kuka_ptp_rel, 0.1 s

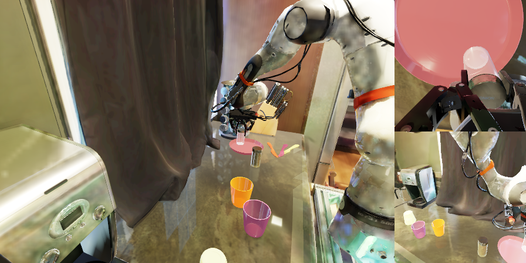R joints -31 28 -14 -115 2 150 37, 447 -464 71, 2 -17 -99, 99 13 0, 43. Camera 235 544 502, 40 -83 -38, -90 -43 -1

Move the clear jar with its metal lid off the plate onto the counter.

PTP_REL {A1 1.20, A2 -2.07, A3 -0.45, A4 -1.46, A5 -0.82, A6 -0.57, A7 1.28}
GRIP(3.4)
